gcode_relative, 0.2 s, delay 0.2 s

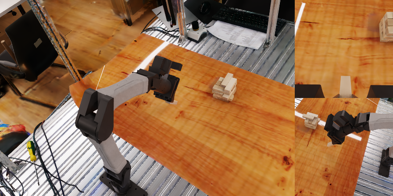R 372 43 98, 56 10 -82, 14 -99 -2, 21. Camera -165 -516 1002, 41 53 -74, 63 -76 -19

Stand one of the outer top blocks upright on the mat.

G91 G1 X-23.0 Y11.8 Z-1.4 A-0.4 B5.4 C0.0 S13.6
